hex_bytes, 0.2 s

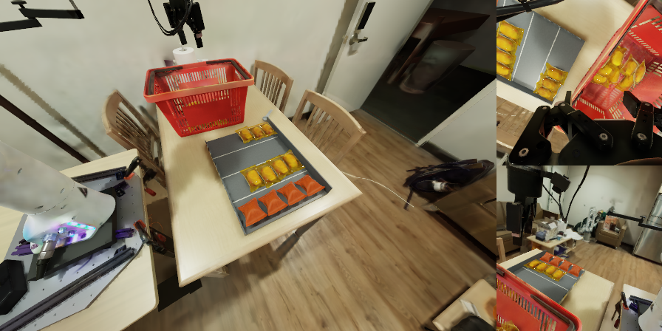R -198 162 653, 5 100 -1, -80 5 60, 80. Camera 575, 0 80 61, 100 1 0

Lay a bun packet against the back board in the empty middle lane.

6C4A1580C7BB7F856016F
